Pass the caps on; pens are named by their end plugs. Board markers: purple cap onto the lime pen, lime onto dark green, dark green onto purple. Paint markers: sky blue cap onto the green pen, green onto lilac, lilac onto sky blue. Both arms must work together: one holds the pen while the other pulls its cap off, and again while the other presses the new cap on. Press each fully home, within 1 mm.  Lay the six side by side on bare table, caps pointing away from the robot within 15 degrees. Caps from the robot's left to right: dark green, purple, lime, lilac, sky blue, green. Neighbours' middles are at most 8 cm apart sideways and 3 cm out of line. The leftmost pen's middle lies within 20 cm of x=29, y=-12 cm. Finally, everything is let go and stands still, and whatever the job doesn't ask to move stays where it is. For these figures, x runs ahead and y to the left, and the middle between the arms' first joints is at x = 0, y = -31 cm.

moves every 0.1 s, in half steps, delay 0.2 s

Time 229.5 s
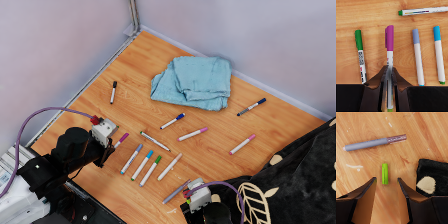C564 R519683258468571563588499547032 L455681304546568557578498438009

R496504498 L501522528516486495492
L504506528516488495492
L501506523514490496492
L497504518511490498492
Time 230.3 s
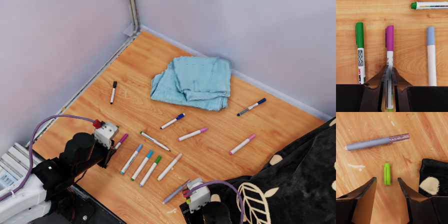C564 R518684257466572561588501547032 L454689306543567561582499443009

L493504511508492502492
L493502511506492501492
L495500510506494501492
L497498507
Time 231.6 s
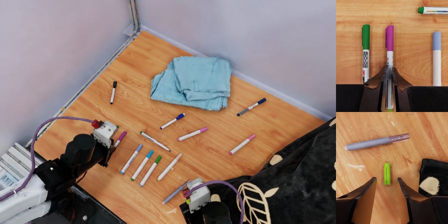C564 R518684257466572561588501547032 L453689308540565565585502447016

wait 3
L502492503502500496500
L504486507506500494500
L506476510511500491500
L509468514511500488500
L507456512511500488500
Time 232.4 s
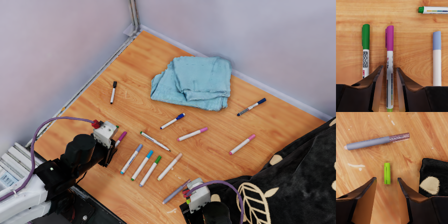C564 R518684257466572561588501547032 L453689308540564566585502447024

L505450508508500490500
L506430506504504495507
L509408506502508499507
L526416507499528503505
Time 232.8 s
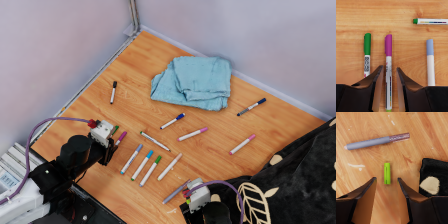C564 R518684257466572561588501547032 L455684309544558569584500446024

L535444504497548507500
L551482498492572514500
L567496493491592515500
L585488496498606511500
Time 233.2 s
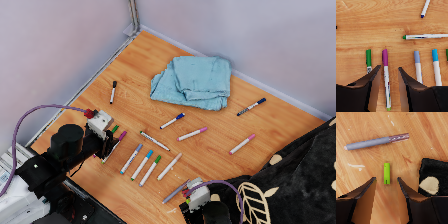C564 R518684257466572561588501547032 L458672311551557564578500438030

L593478498502612503500
L595482497507614500500
L592486496509614499500
L587500495507614500500
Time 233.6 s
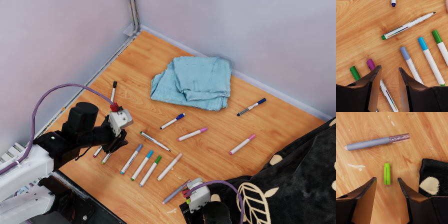C564 R518684257466572561588501547032 L468676310566569531545498411030

L580512492506614501500
L575518483504608500500
L566522477504600500500
L548516472502584499500
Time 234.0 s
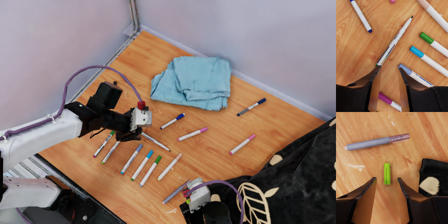C564 R518684257466572561588501547032 L480679312570572497497499400030

L538510474499572498500
L524500475496552498500
L516496476495540496500
L505490473492526495500
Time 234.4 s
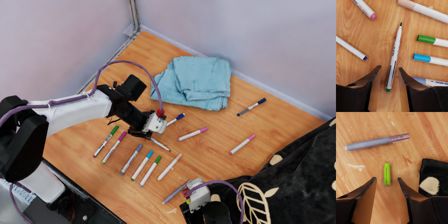C564 R518684257466572561588501547032 L488684312561575474459501409030

L504486476491516494500
L503486479490510495500
L505486482491508494500
L506486484490506495500
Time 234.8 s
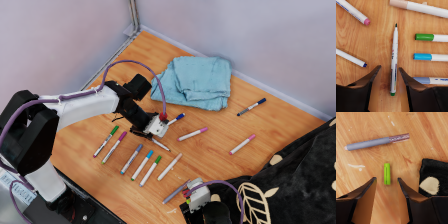C564 R518684257466572561588501547032 L489685311557575468449502414030

L506486484491506494500
L506486487492504495500
L502490489493502497500
L500494493
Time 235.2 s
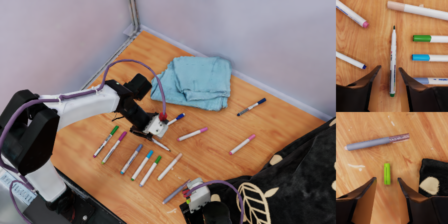C564 R518684257466572561588501547032 L489684310558574465447502415030

L501496497
hold
hold
hold
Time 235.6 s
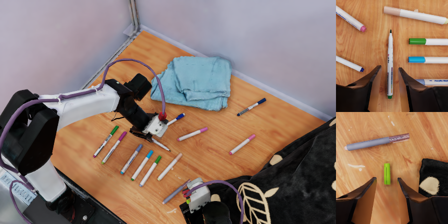C564 R518684257466572561588501547032 L489683309558572463446500416030

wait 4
R498514501 L502514499502502499500
R496528500500498500500 L503528498
R496538500 L502540496
R496548498 L498550494
R500546493 L495548492
R499538491 L494540490
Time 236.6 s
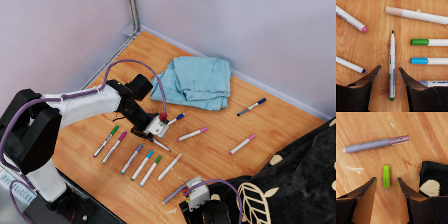C564 R518685259466571561588501547032 L490685309559572463446501416030

R499526491 L495528492
R500518493 L495520492
R501518490 L492518491
R500520486 L491518489
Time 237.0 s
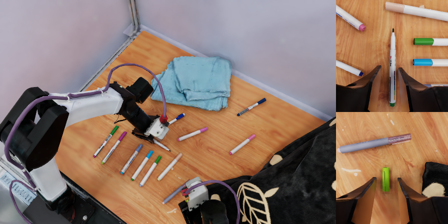C564 R518689259466571562588501547032 L490688309559572463446501416030

R502522485 L490518488
R501522483 L490518488
R500520486 L491516489
R500510493 L496510493
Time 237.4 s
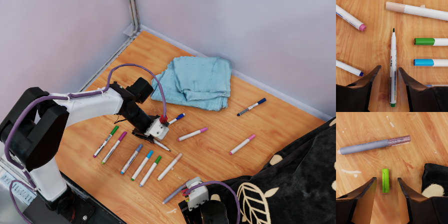C564 R518689259466571562588501547032 L490689309559572463446501416030

R500506496 L499504498
R500506496
R498506494
R498506494
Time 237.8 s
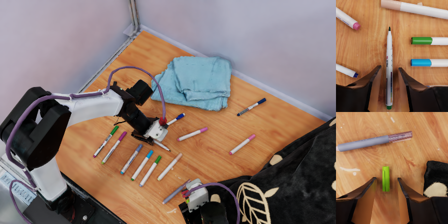C564 R518690258466571562588501547032 L489690308558572462446500416030

R498504494
R498504494
R498504494
R498504494
R500504496
R500506493
R498504494497498499468 L499502498499502503470
R500504496497500499468 L499500498499502503470
R498504494496500500479 L499500498499502503480
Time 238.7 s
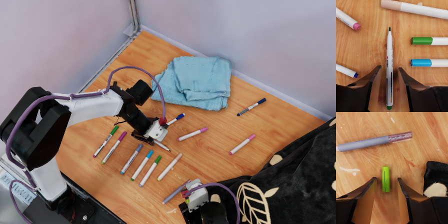C564 R518690258466571562588501547028 L489690308558572462445500416026

R498504494496500500491 L498500501501500502492
R498504494496500500491 L499500503501500502492
R498504494496500500491 L499500503501500502492
R498486494 L499484503
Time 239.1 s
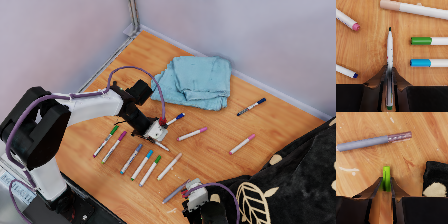C564 R518690258466571562588500547010 L490690308558572462445500416009

R498468494 L499468503
R498428497501496494491 L503426493498504504492
R498386504509494487491 L509384487494506506492
R493368526530486469491 L520356461485518514492
R494366546547482451491 L525346427473526522492
R499392548555478437491 L517364399464532530492
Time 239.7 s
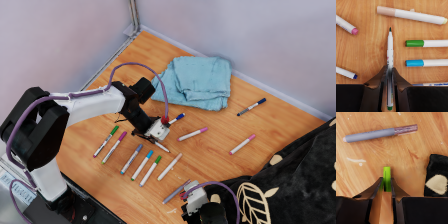C564 R517685255466574558586500550010 L491684307554572458443495418009

R509410548557480429491 L504392384458532538492
R515408554560484434491 L494436393460522537492
R515398561561486440491 L496454408465514531492
R504398571558490456491 L496464434477504519492
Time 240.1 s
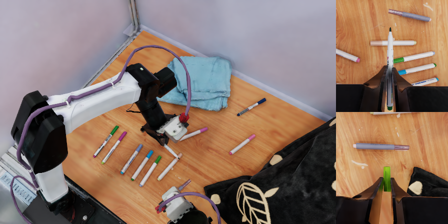C564 R513676257475571565572469562010 L498665296539572443431482430009

R495402574552494467491 L505466456485498510492
R488414571543500482491 L505470478490494504492
R483426567535504492491 L507472489491492501492
R487432558529506501491 L506474494493492500492
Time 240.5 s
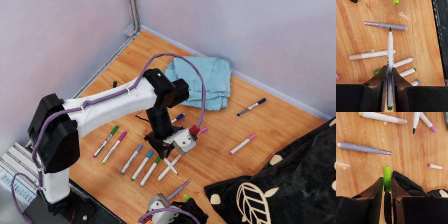C564 R514671261484565574554443562010 L498663286526570434428468438009

R492434548527508505491 L507474496493492500492
R494434539526508507491 L507476496494492499492
R495436536524508508491 L507476496494492499492
R494438535523506509491 L505480497494492499492
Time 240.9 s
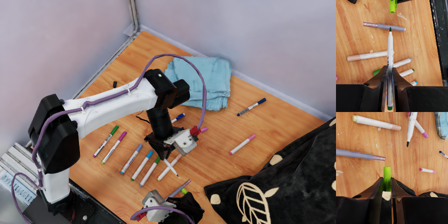C564 R512670265486564576550438561010 L498662286526570433429467438009

R494438535523506509491 L502484496496494498492
R494442532521506508491 L501488497
R496456524516506506491 L500492500
R500474512509504504491 L499492503
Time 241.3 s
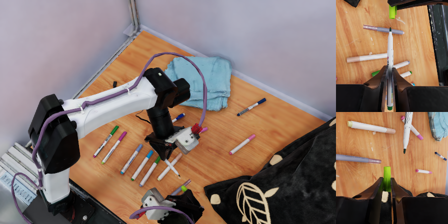C564 R512666267486560579551436557010 L499661285528568432431465437009

R502486503 L498494504
R502494499 L498494504
L498494504
L498494501
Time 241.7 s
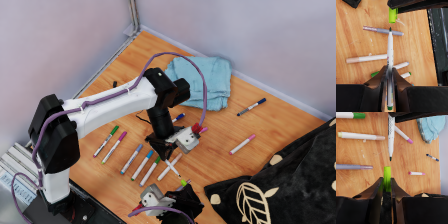C564 R511662270487555583554434552010 L499660285528568432431465437009

R501506497
R501506497
R501506497 L498506501
R501504497 L498506501
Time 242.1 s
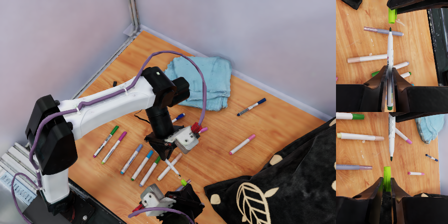C564 R512661270486554583554434552010 L499659285529568433431466436009

R501504497 L498506501
R501504497 L500506500
R501504497 L500506500
R501504497 L502510499497502499492
R501504497 L503514498
R499504498 L505518497495502496492
L507520496493502497492
L506518498495502496492
L506514498495502496492
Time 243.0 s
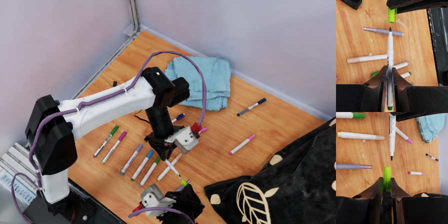C564 R512662269487555583554434552010 L499659285529568432431466436009

L506516498
L504516500
L504514500
L504514500
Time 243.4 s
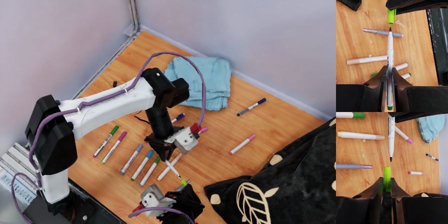C564 R512662269487555583554434552010 L499660284530567432430466437009

L503514501
L501510502
L501504502
hold
